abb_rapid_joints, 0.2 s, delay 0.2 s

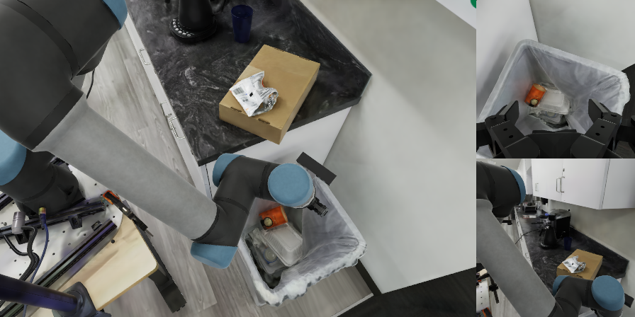R joints -238 -54 102 -149 -67 -65, 542 -425 42, 42 7 -90, 17 -99 0, 85. Camera 207 -575 781, 31 41 -86, 80 -60 0
MoveAbsJ [-237.7,-53.9,102.3,-148.8,-66.8,-65.3], vmax, fine, tool0;
g_MoveTo 84.9;

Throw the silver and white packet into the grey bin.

MoveAbsJ [-235.9,-55.0,97.9,-134.6,-62.8,-71.2], vmax, fine, tool0;
g_MoveTo 55.0;
